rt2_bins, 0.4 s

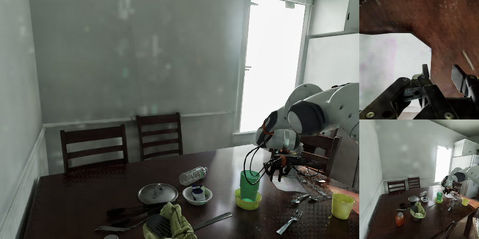R 618 449 47, 13 6 -99, -56 83 -2, 38. Camera -558 170 592, 77 60 -22, 62 -78 3

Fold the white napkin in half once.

0 128 128 129 129 127 128 145
